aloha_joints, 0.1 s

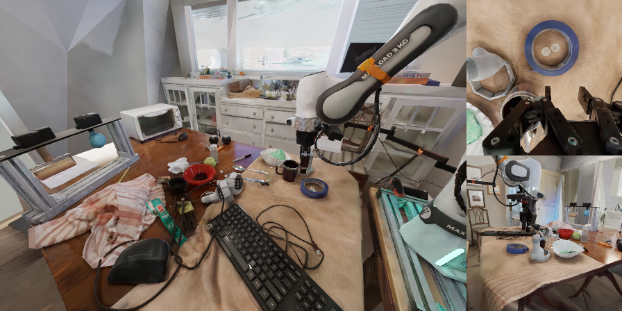R joints -9 -5 1 -150 -2 139 -17, 398 -52 124, -11 1 -99, -18 98 3, 44. Camera 360 544 498, 46 -73 -51, -85 -52 -2
[-0.152, -0.086, 0.021, -2.616, -0.032, 2.426, -0.292, 0.50]

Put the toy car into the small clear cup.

[-0.130, -0.052, 0.034, -2.568, -0.091, 2.438, -0.463, 0.63]
